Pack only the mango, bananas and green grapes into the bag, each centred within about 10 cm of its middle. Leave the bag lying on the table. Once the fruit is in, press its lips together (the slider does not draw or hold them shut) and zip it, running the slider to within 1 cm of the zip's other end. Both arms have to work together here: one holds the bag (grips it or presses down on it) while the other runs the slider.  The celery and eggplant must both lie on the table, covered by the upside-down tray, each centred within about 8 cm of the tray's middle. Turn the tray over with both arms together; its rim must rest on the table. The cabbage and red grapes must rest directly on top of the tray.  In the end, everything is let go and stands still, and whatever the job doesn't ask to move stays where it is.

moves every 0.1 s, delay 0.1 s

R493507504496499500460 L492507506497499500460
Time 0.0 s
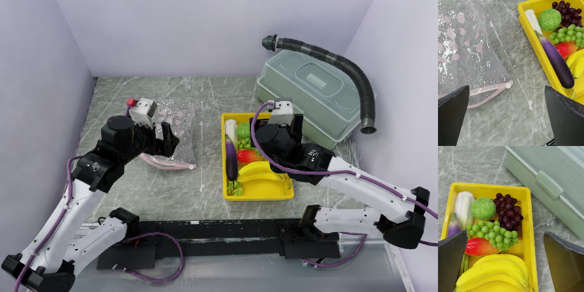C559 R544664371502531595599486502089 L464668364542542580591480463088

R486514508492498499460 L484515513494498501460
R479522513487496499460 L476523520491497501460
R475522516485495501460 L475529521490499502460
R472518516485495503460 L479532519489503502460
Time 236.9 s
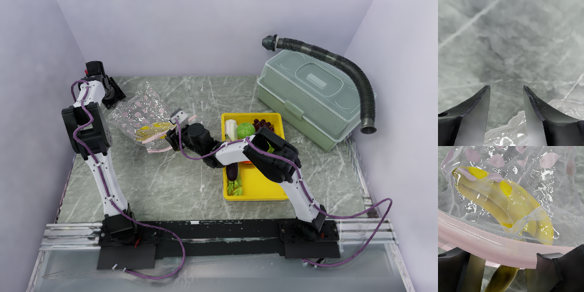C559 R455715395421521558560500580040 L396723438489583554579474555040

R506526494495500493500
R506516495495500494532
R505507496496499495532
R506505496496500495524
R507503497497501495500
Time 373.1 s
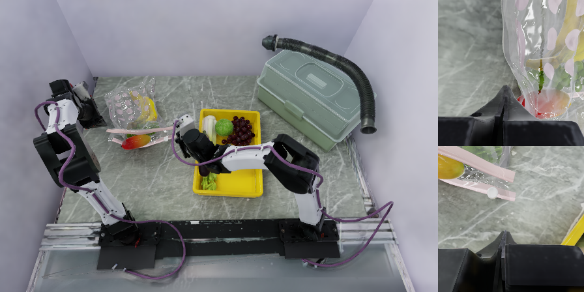C559 R468712385441540570577499564000 L392710399511583555591470528000

L497516488509522503500
L503526495508516501500
L506524502507510500500
L508518510508507500500
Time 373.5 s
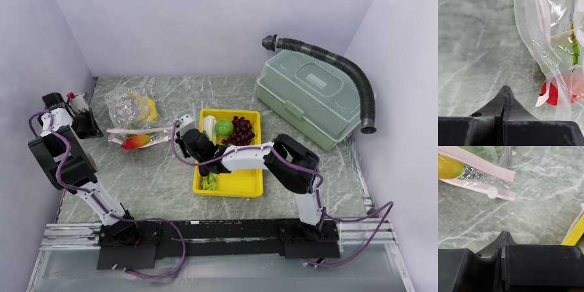C559 R468712385441540570577499564000 L391717392518583553595471514000

L508514515509504501500
L516510515508504500500
L522505515507503499500
L526497517506502499500
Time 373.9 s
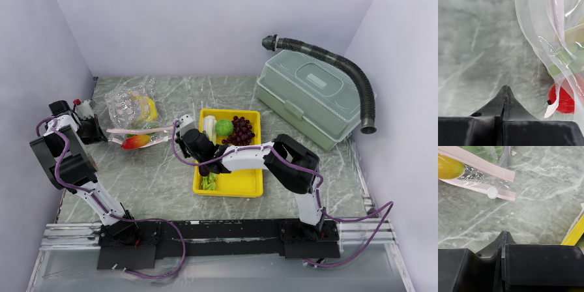C559 R468712385441540570577499564000 L394724392519582554595472511000

L526492517506501499500
L525490515506499499500
L524488514506499500500
L514472513507498500500
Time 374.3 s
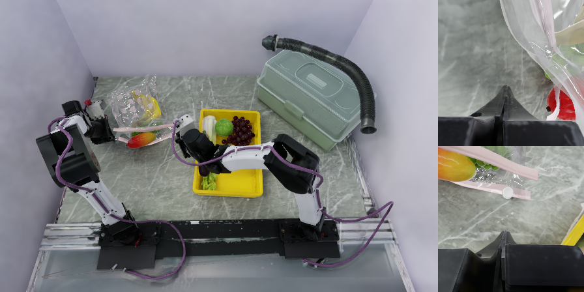C559 R468712385441540570577499564000 L401727394521582553595470508000

L504457514507498501500
R497498499503498502500 L496443515507498501500
R494496498505496504500 L493434517506499501500
R494496498506495504500 L494440515506499500500
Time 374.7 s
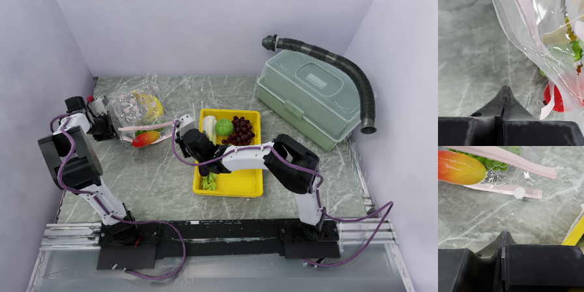C559 R467710385440538571577500564000 L403718397520581555596472507000

R487501493506495504500 L503453521504499499500
R479503488506495504500 L512466527
R477505486505495503500 L513473529
R473514481504495501500 L516482538
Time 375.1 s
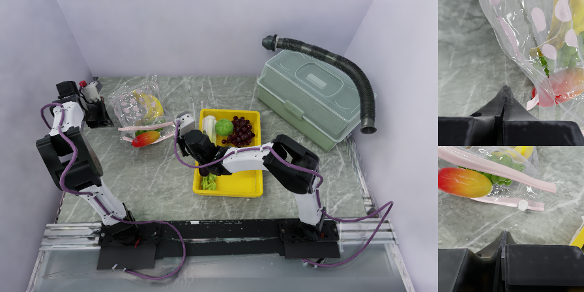C559 R464707384436529571575502566000 L403706404519579558596473506000

R471518481504496500500 L517492539
R474516485503498500500 L514495536499498498500
R469511486504498501500 L515493541
R466506487505499502500 L515491543501497499500
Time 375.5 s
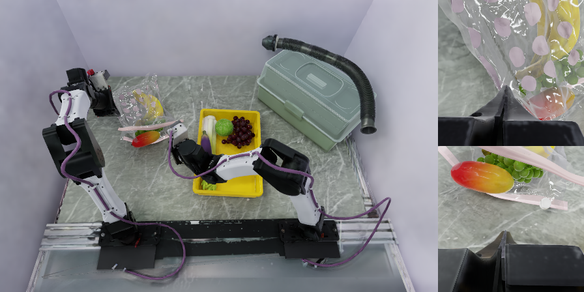C559 R459712379434528570573501568000 L407706413520580557596472506000

R469503489505499503500 L512489540502497499500
R467507489504499502500 L512494535502497499500
R466511489504499501500 L511498529501497499500
R462511491504499501500 L507503522501497499500
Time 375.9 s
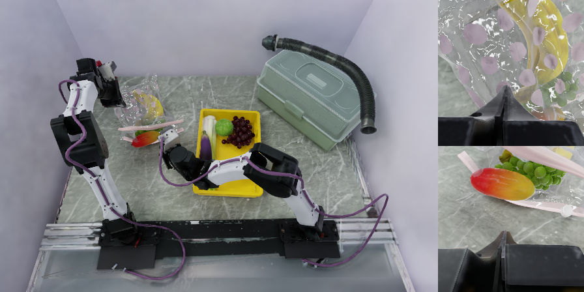C559 R450712375433523570573501569000 L410706423520580557596472506000

R463512491504499501500 L505506518502498499500
R472512492503499499500 L503505512502498499500
R476511494503500499500 L501503512504498499500
R480510495 L502505512504499499500
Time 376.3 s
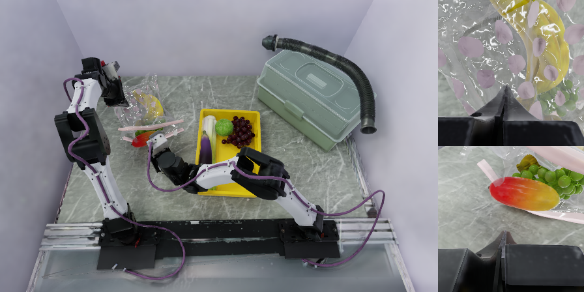C559 R441713373432520571572501569000 L411709426519581555596472507000

R480511495502500499500 L502508511503499499500
R483513494 L502508510503499499500
R487514494501498497500 L502506510503499499500
R491513495501498497500 L503507509503499499500
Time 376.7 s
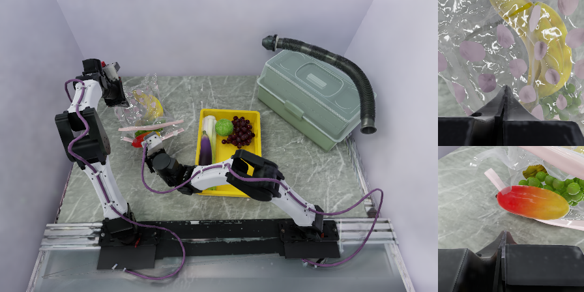C559 R436713373433517572573502568000 L411711427519580556596472507000

R494512495501498497500 L503508509
R494512495501498497500 L503510509
R494512495501498497500 L503510509
R494512495501499497500 L503508509
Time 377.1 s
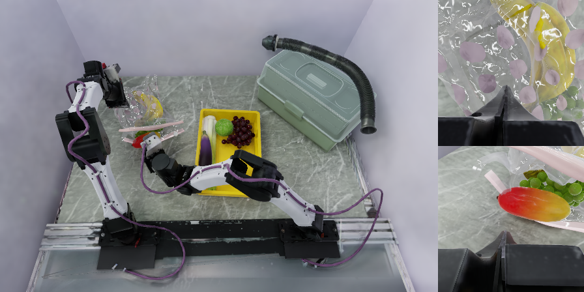C559 R436714373433517572573501568000 L411713427519580557596472507000

R494511495 L503507509
R496507496 L503505508
R498501498 L503505507
R500497501 L503505506
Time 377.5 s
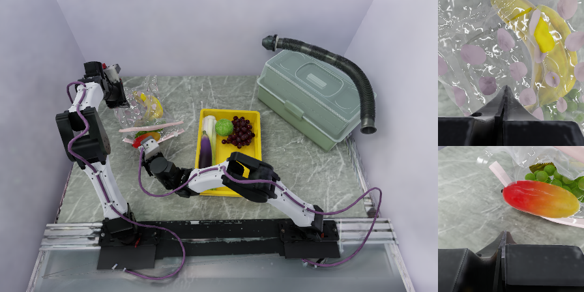C559 R435717371432518571572499569000 L411713427519580558596472507000

R501497502 L503505506
R501498502 L503505505
R501498501 L503505503
R501499501 L503505501
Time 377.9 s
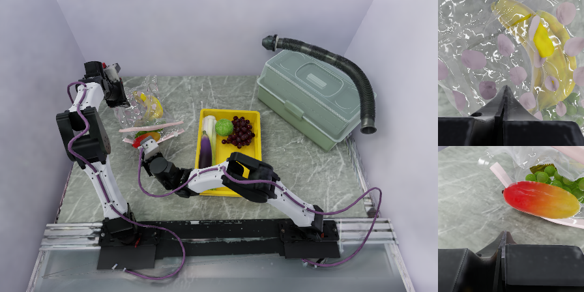C559 R434717371432518571572499569000 L411713429518578559596472508000

R501499501 L503505499
L502505498
L502505497
L502504497
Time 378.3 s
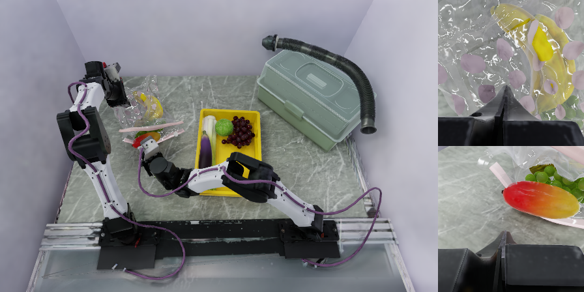C559 R434717371432518571572499569000 L411714430518578560596472508000

L502504497
L502504497
L502504497
L502504497
R495502508498501503500 L502504497
R490505515496502505500 L502504497
R484508521495503507500 L502504497
R483518524494503507500 L502504497
R488526521493502504500 L502504497
R492527516494501502500 L502504497
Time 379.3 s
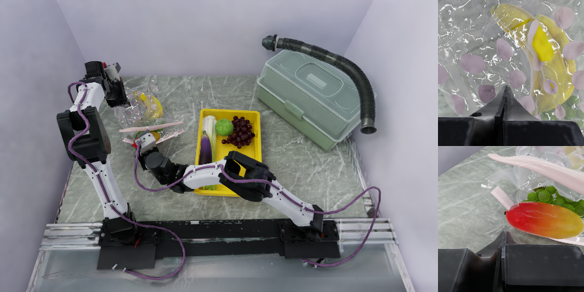C559 R429714377433513573574506567000 L411714430518578560596472508000

R493521511495500501500 L502504497
R492514509496499502500 L502504497
R492512509496498502500 L502504497
R493514510496498502500 L502504497
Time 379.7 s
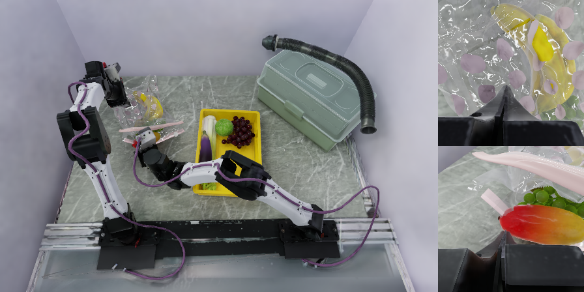C559 R427716381434513574575510565000 L411714430518578560596472508000

R493517511496498501500 L502504497
R493518511496498501500 L502504497
R493518510496498501500 L502504497
R494517508496498500500 L502504497
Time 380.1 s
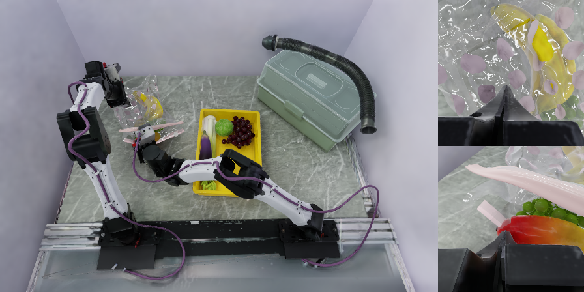C559 R425717385435513575576513564000 L411714430518578560596472508000

R495516506496498500500 L502504497
R495516507496498500500 L502504497
R495517508496498500500 L502504497
R495518508497498500500 L502504497
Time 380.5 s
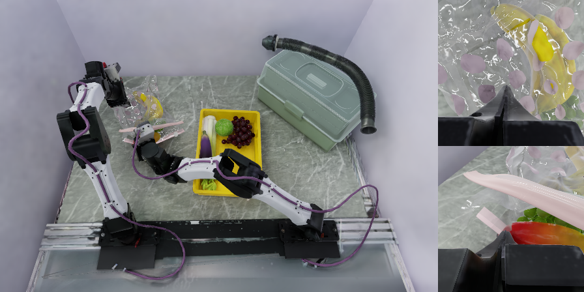C559 R423716387434512574575515565000 L411714430518578560596472508000

R497519505497498499500 L502504497
R499519502497498499500 L502504497
R500518501497499498500 L502504497
R500518501497499498500 L502504497
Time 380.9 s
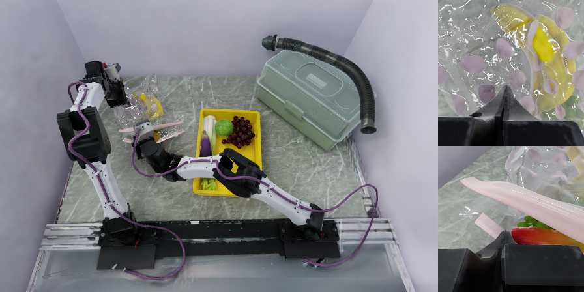C559 R423716388434512574575516565000 L411714430518578560596472508000

R500518501497499498500 L502504497
R500517500497499498500 L502504497
R502515501498499498500 L502504497
R503514501498500497500 L502504497
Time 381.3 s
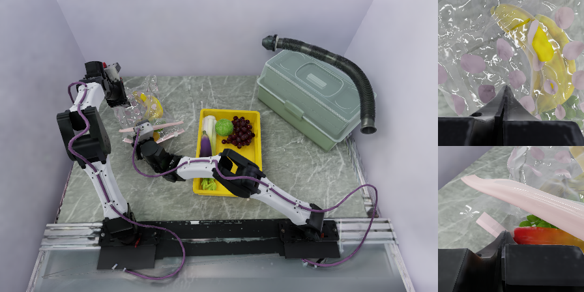C559 R422717388433512573574517565000 L411714430518578560596472508000

R504513501499500497500 L502504497
R504513501499501497500 L502504497
R504513501499501497500 L502504497
R504512501499501497500 L502504497
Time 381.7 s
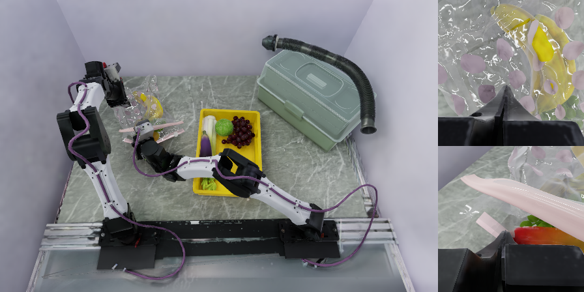C559 R421718388432512572573518566000 L411714430518578560596472508000

R504512501499501497500 L502504497
R504511501499501497500 L502504497
R504511500499501497500 L502504497
R504511500499501496500 L502504497
R504511500499501496500 L502504497
R504511500499501497500 L502504497
R508510502499501497500 L502504497
R512509504499501497500 L502504497
R516508506499500497500 L502504497
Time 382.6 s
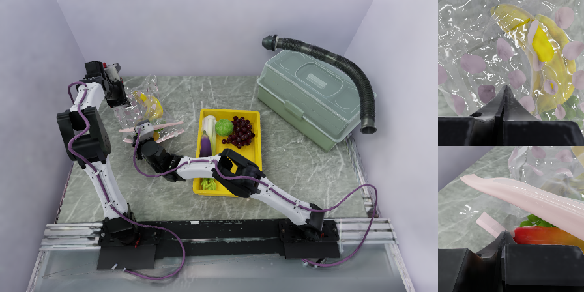C559 R422718388432511573573519566000 L411714430518578560596472508000

R519506508499500496500 L502504497
R521502506498501494500 L502504497
R521497504498502493500 L502504497
R521491500499502493500 L502504497
